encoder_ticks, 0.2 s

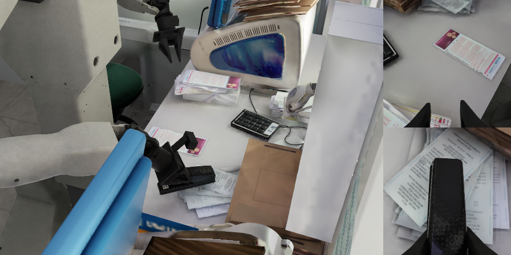R joints 8 -51 32 120 -43 -41 -9, 411 -155 82, 51 39 -76, 58 -81 -3, 30. L joints -58 28 23 -136 7 14 50, 239 247 176, 48 -67 -57, -82 -58 -2, 27. Camera 705 -997 989, -24 73 -64, 95 31 0
2136,1472,2416,3418,1554,1577,1945,30,1385,2364,2306,505,2125,2207,2614,27

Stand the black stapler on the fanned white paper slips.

1967,1480,2540,3341,1647,1567,2113,13,1385,2364,2306,505,2125,2207,2614,27
